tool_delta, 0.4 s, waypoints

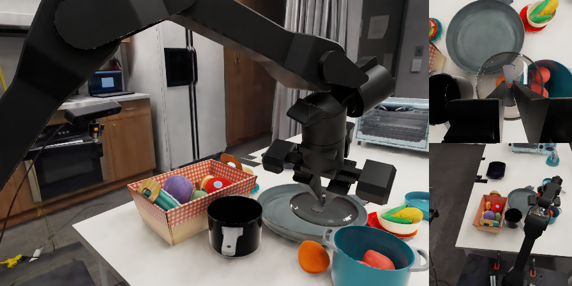R 180 223 433, 22 88 41, 79 8 -60, 9. Camera 367, -1 27 96, 100 3 0

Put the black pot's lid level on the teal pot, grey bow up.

R496583494498508510494
